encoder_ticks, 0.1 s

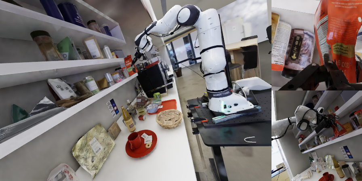R joints -11 -3 -17 -107 47 147 -67, 646 -291 607, 83 2 -55, -10 99 -10, 25. Camera 237 763 547, 41 -89 -20, -88 -32 -36
1918,2008,1857,831,2578,3717,1285,25

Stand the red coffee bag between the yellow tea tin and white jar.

1922,2055,1858,883,2582,3712,1305,0
